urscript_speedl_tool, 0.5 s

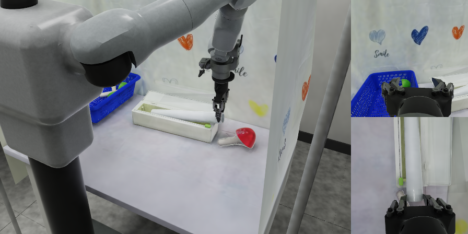R 171 735 1102, 5 99 10, 36 -11 93, 43. L -320 619 1218, 59 25 77, 79 0 -61, 89. Camera 840, 0 56 83, 100 0 0

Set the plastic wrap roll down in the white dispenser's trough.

speedl(in_tool([0.001, -0.015, -0.002, 0.34, 0.00, 0.05]), a=5) # right
rq_move(255) # right
speedl(in_tool([0.000, 0.000, 0.000, 0.00, 0.00, 0.00]), a=5) # left
rq_move(0) # left
